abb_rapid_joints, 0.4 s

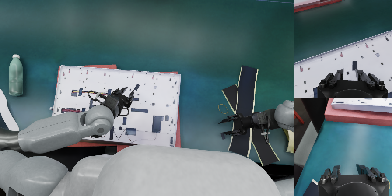R joints 69 22 -160 100 27 26 -32, 241 -336 54, -13 50 -86, 97 25 0, 44. L joints 42 -34 35 -130 -74 31 -56, 364 98 119, 63 -23 -74, -37 -93 -3, 32. Camera 115 -2 1073, 22 2 -97, 9 -100 0
T_ROB_R: MoveAbsJ [68.8,22.0,-160.1,100.0,26.6,26.5,-32.4], vmax, fine, tool0;
T_ROB_R: g_MoveTo 43.6;
T_ROB_L: MoveAbsJ [41.7,-34.3,34.7,-130.3,-74.3,30.7,-56.0], vmax, fine, tool0;
T_ROB_L: g_MoveTo 32.3;

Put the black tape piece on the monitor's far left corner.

T_ROB_R: MoveAbsJ [69.6,17.8,-160.1,96.6,22.8,29.5,-35.1], vmax, fine, tool0;
T_ROB_R: g_MoveTo 48.4;
T_ROB_L: MoveAbsJ [38.6,-34.6,37.9,-130.1,-75.6,30.3,-56.5], vmax, fine, tool0;
T_ROB_L: g_MoveTo 32.1;
